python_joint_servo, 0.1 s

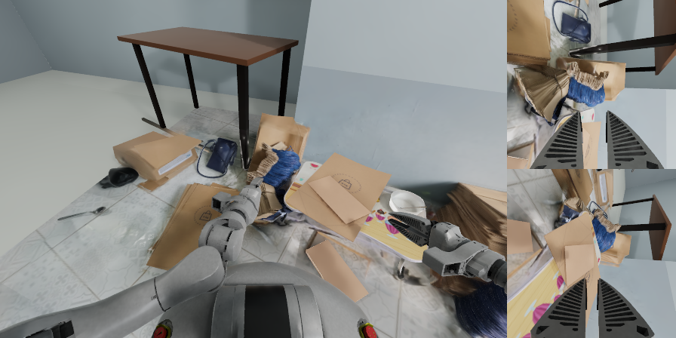R joints -96 -47 29 -91 -49 37 -3, 441 -438 407, 86 32 -41, 38 14 91, 19. L joints 41 35 58 -118 -115 -44 25, 571 5 427, 87 -28 -40, 38 -12 92, 43. Base. Camera 45 26 975, 75 0 -66, 0 -100 0
right.servo_j([-1.673, -0.815, 0.505, -1.597, -0.848, 0.638, -0.060])
right.gripper.move(0.019)
left.servo_j([0.711, 0.615, 1.017, -2.054, -2.001, -0.771, 0.443])
left.gripper.move(0.043)
base.move(0.000, 0.000, 0.000)

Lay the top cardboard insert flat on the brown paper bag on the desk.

finish()
